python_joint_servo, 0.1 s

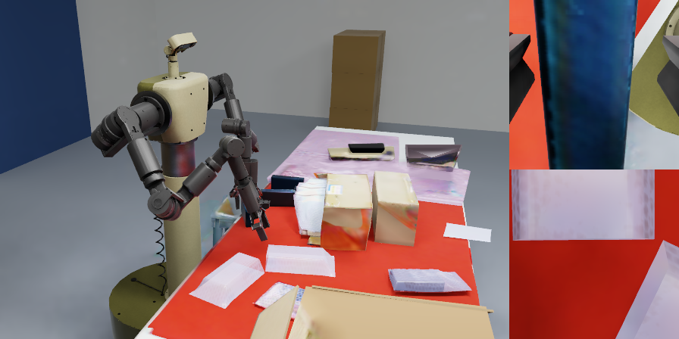R joints -50 68 61 -111 34 112 27, 471 -258 115, 36 8 -93, 23 -97 1, 78. L joints -115 -111 165 -98 -23 122 -27, 275 57 56, 0 0 -100, -88 -48 0, 57. Camera 949 -1675 896, -32 88 -34, 94 34 0
right.servo_j([-0.880, 1.189, 1.066, -1.942, 0.596, 1.955, 0.466])
right.gripper.move(0.078)
left.servo_j([-2.007, -1.929, 2.886, -1.705, -0.400, 2.121, -0.466])
left.gripper.move(0.057)

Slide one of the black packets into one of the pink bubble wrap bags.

left.servo_j([-1.996, -1.928, 2.885, -1.692, -0.385, 2.111, -0.456])
left.gripper.move(0.059)
